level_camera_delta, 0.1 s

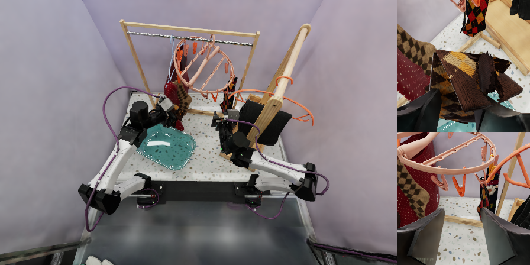R 110 585 439, -6 -17 98, 100 1 7, 51. L -113 633 468, 74 23 63, 61 18 -77, 42. Camera 973, 1 87 49, 100 -1 0

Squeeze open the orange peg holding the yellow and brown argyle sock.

R495509499499499496499 L473519477488502506458
